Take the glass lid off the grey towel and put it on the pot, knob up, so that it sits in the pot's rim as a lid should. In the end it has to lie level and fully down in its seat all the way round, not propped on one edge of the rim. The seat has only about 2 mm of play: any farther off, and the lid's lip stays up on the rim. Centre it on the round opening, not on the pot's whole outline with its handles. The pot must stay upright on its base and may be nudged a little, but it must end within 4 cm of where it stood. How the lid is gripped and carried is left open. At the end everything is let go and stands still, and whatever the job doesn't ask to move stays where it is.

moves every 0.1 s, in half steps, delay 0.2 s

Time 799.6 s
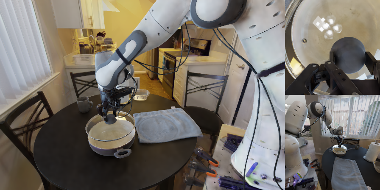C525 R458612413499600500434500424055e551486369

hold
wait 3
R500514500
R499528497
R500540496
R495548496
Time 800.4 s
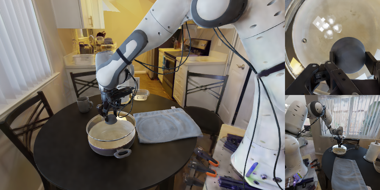C525 R459612412500600500434500424055e551486369

R489550500
R486550503
R483542504
R483534504
R481526503
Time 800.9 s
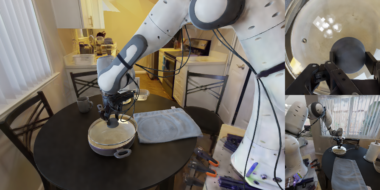C525 R461617411501600500435500424055e550487369

R481520503
R481518503
R481518505
R481520505
R483520504
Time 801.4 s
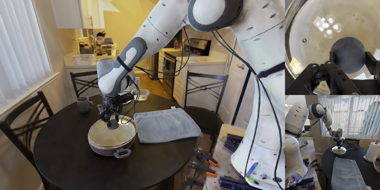C525 R461619411501600500435500424055e549488369

R486516503
R488510504
R488508504
R488506504
R490506504
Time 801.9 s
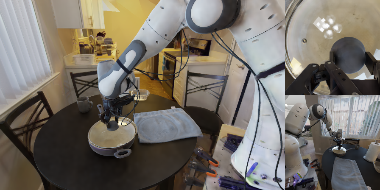C525 R460621411500600500434500424055e548490369

R490508503
R492508503
R493508501
R495510502
R497510501
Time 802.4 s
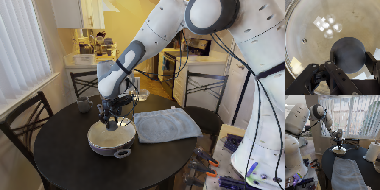C525 R459622412499600500434500425055e548490369

R499512502
R500514500
R500516500
R502516501
R503516499
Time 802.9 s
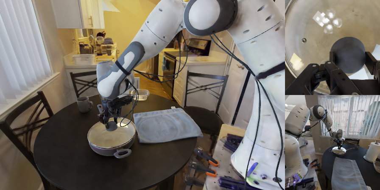C525 R458623412499600500434500425055e547491370

R503516499
R503516499
R503516499
R503516499
R503516499
R503516499
R503516499
R503516499
R503514499
R503514499
R503514499
R503514499
R503500499
R500486500
R500472500
R497458501501498503490
R497448503502498505490
R495438502503498508490
R497436501504498506490
R500434500504498506490
R503436499504498506490
R507442499
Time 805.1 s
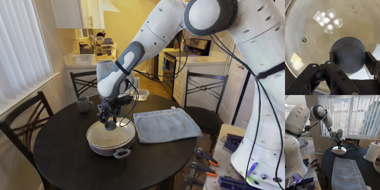C525 R457622413497600501434499425055e547491370

R512448498
R516452498
R517454496
R517454496
R514454497
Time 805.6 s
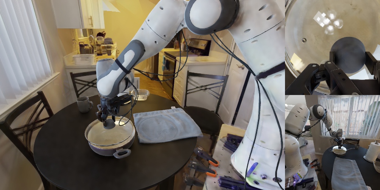C525 R455620413495600502434498425055e548490369

R511458500
R506468502
R505482504
R502496505
R500504504
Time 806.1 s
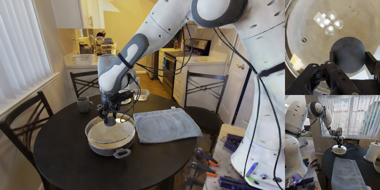C525 R457614412494600502435498424055e551486368

R497508503
R495506502
R493506501
R495506502
R495506502
R495504502
R494504504
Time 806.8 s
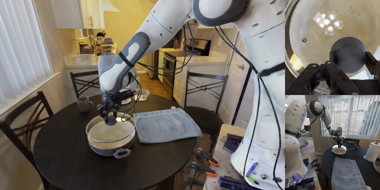C525 R458613412494600503435498424055e552485368

R492502503
R493500501
R496500500
hold
hold
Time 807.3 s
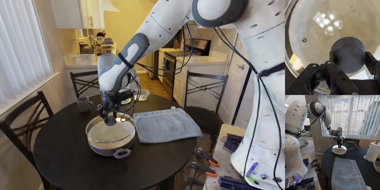C525 R457614412495600503435499424055e551486368

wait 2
R503516499
R503532497
R503538497
R501538498
R496530500
R491520501
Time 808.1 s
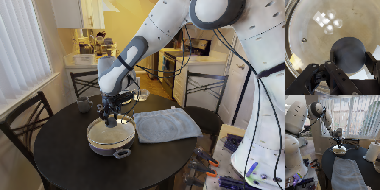C525 R459617412497600502435500424055e550487368

R488512502
R487506501
R487504499
R489504500
R489504500
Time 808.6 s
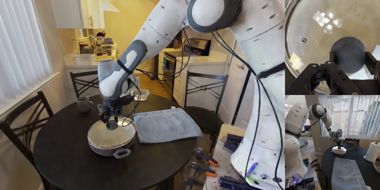C525 R459621412497600502435500424055e549489369

R489504500
R492504499
R497504497
R500502496
R502500494
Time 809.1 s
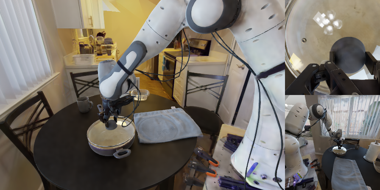C525 R458621413495600503435500424055e548489369

R502498494
R503498497
R505498498
R504498500
R504498500
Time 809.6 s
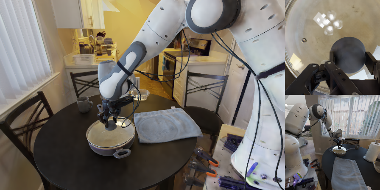C525 R457621412495600503435499424055e548489369

R504496500
R503496499
R502496501
R503496499
R503496499
R503496499
R503498499
hold
R500502500
R500504500
R500504500
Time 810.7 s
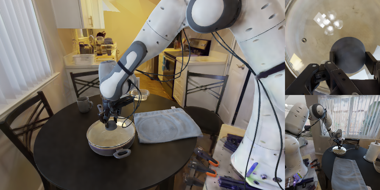C525 R458622412495600503435499424055e549489369

R500504500
R499506502
R497506501
R497506501
R497506501
R497506501
R497508501
R497508501
R497508501
R497510501
R497510503
R497512503
R497512501
R497514501
R497516501
R497514501
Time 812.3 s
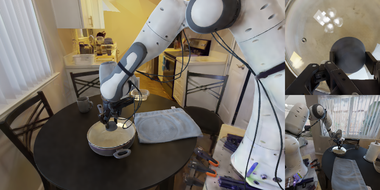C525 R458623412494600503435498424055e548489369

R498512499
R498512499
R498512499
R498512499
R498512499
R498512499
R498512499
R500512500
R500512500
R500504500
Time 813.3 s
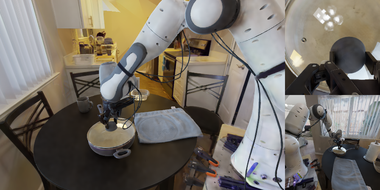C525 R458623412494600503435498424055e548490369

R503504499
R503504499
R503504499
R503504499
R503504499
R503504499
R503504499
R503504499
R503504499
R503504499499500497534
R503504499499500497534
R503504499499500497534
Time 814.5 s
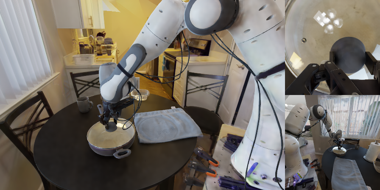C525 R457624412494600503435498424055e548491369

R502500501499500497527
R502492501500500500518
R502486501500500500509
R502486501
R504488500
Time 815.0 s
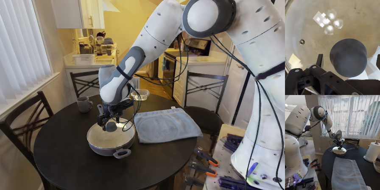C525 R457626412495600503435499424089e547492370

R507490499
R509490499
R509492499
R509494499
R507498499
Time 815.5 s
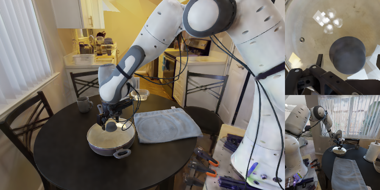C525 R457625412495600503435499424089e547492369

R507486499
R507474499
R505450498
R504430500
R504404500
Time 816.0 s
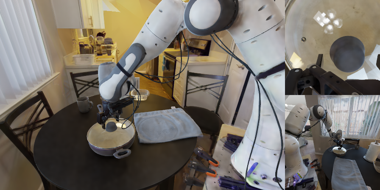C525 R457623412495600502435498424089e548490369

R506388500
R508386501
R510390502
R510416502
R508440501
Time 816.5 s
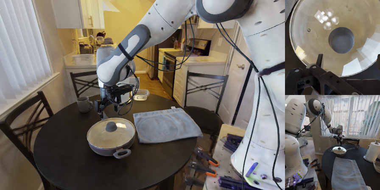C525 R456604412494600501435497424089e554483367

R507470503
R506492502
R503504503505500498500
R502508505505500498500
R500506504505500498500
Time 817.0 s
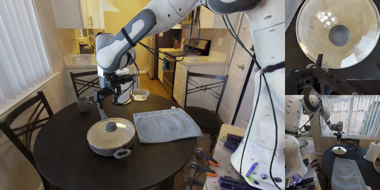C525 R457594412494600500435496424089e559478366

R500504506505500498500
R498504506
R497504503
R497504503
R497504501
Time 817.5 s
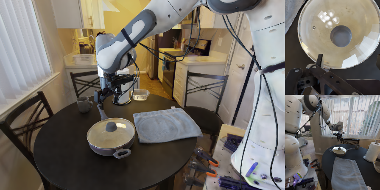C525 R458594412495600501436498423089e559478366

R497504503
R497504503
R497504503
R496502500
R496502500
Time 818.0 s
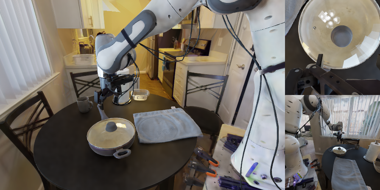C525 R458594412496600502435499424089e559478365

R495500502
R495500502
R495498502
R495498502
R495498502
R496500500
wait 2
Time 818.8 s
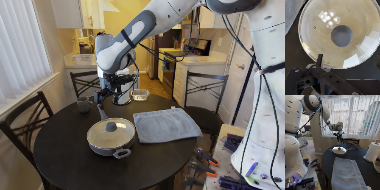C525 R458594412495600502435499424089e559478365

hold
hold
hold
hold
hold
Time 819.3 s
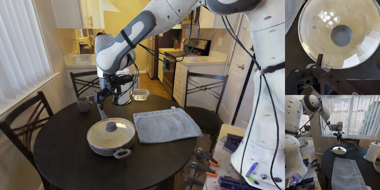C525 R458594412495600502435499424089e559478365

done
